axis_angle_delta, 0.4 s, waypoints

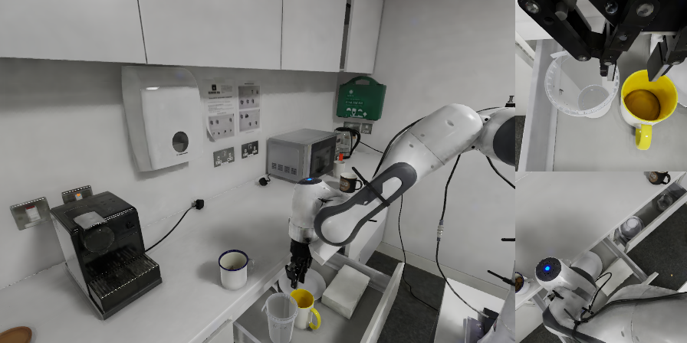R 530 219 -6, -1 10 -100, -1 -100 -10, 38. Camera 228 773 601, 61 -71 -35, -76 -65 0

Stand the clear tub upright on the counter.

position: 1.6 1.5 -7.3; rotation: -0.54 -0.77 -0.34 0.9; gripper: 3.8
